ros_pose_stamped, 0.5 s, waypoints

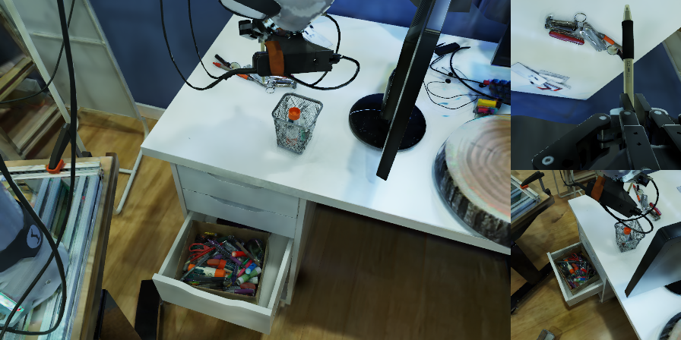R 444 418 256, -13 69 -71, -99 -11 7, 10. Camera 362 -338 748, 5 63 -78, 100 -9 0
pose: {position: {x: 0.4443, y: 0.4178, z: 0.2563}, orientation: {x: -0.680, y: 0.627, z: 0.303, w: 0.228}}
gripper: {position: 0.0097}

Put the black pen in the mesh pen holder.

pose: {position: {x: 0.5091, y: 0.4216, z: 0.2320}, orientation: {x: -0.603, y: 0.665, z: 0.295, w: 0.327}}
gripper: {position: 0.0000}
